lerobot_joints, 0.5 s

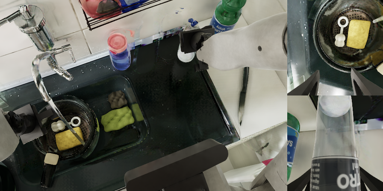R joints 23 -171 1 129 3 -18 10, 550 -273 281, 69 -12 -72, 16 99 -1, 62. L joints -20 157 -8 -127 73 2 18, 455 307 231, 24 -13 -96, -97 -7 -23, 49. Camera 135 63 1125, 30 -12 -95, -36 -93 0
{"right_j1.pos": 23.4, "right_j2.pos": -170.7, "right_j3.pos": 1.4, "right_j4.pos": 129.4, "right_j5.pos": 2.9, "right_j6.pos": -18.1, "right_j7.pos": 10.0, "right_grip.pos": 69, "left_j1.pos": -20.4, "left_j2.pos": 156.9, "left_j3.pos": -8.2, "left_j4.pos": -127.4, "left_j5.pos": 72.8, "left_j6.pos": 2.0, "left_j7.pos": 17.6, "left_grip.pos": 55}

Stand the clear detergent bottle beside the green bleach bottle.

{"right_j1.pos": 17.5, "right_j2.pos": -167.8, "right_j3.pos": 14.4, "right_j4.pos": 135.2, "right_j5.pos": 5.2, "right_j6.pos": -19.8, "right_j7.pos": 6.7, "right_grip.pos": 24, "left_j1.pos": -20.4, "left_j2.pos": 156.9, "left_j3.pos": -8.2, "left_j4.pos": -127.4, "left_j5.pos": 72.8, "left_j6.pos": 2.0, "left_j7.pos": 17.6, "left_grip.pos": 55}
